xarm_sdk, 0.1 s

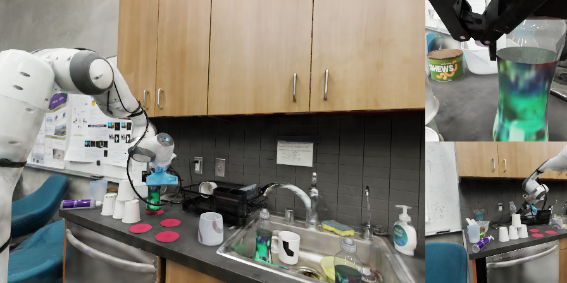R 678 138 275, 50 55 -67, 73 -68 -1, 69. Camera -163 -563 499, 91 41 0, 41 -91 4
arm.set_servo_cartesian([678.4, 137.7, 274.7, -179.0, -47.9, 46.2])
arm.set_gripper_position(666)

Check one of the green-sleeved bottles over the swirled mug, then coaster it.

arm.set_servo_cartesian([680.0, 136.5, 267.6, -181.1, -47.8, 47.4])
arm.set_gripper_position(291)
